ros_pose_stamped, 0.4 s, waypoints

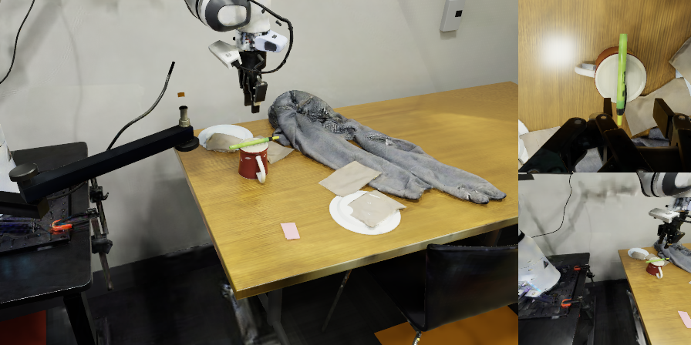R 655 109 220, -1 0 -100, -10 99 0, 46. Camera 281 -1011 779, 28 79 -55, 95 -33 1
pose: {position: {x: 0.6548, y: 0.1091, z: 0.2196}, orientation: {x: 0.051, y: -0.999, z: -0.001, w: 0.005}}
gripper: {position: 0.0459}

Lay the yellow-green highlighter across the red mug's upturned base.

finished: true
